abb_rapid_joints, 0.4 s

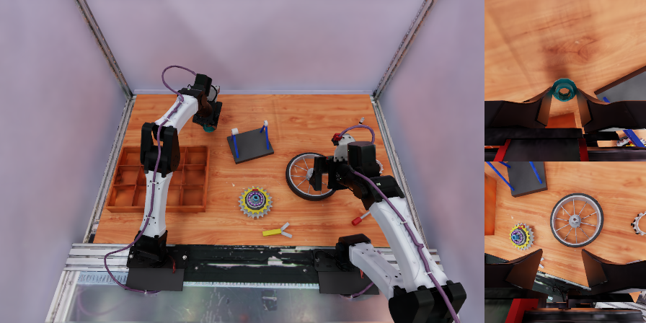R joints 11 47 45 -44 -9 5, 221 -233 162, 64 28 -72, 23 -96 -17, 87. L joints -13 138 120 -45 1 0, 531 176 44, 44 -12 -89, -23 -97 2, 54. Camera -181 8 936, 51 3 -86, 2 -100 -2
T_ROB_R: MoveAbsJ [10.8,47.5,45.2,-43.9,-8.6,4.5], vmax, fine, tool0;
T_ROB_R: g_MoveTo 87.3;
T_ROB_L: MoveAbsJ [-13.4,137.9,120.3,-45.0,0.8,-0.2], vmax, fine, tool0;
T_ROB_L: g_MoveTo 53.7;

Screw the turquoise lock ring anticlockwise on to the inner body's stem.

T_ROB_R: MoveAbsJ [11.0,45.9,41.5,-33.1,-19.5,13.5], vmax, fine, tool0;
T_ROB_R: g_MoveTo 80.9;
T_ROB_L: MoveAbsJ [-13.2,128.5,119.4,-52.0,12.2,-7.1], vmax, fine, tool0;
T_ROB_L: g_MoveTo 12.3;
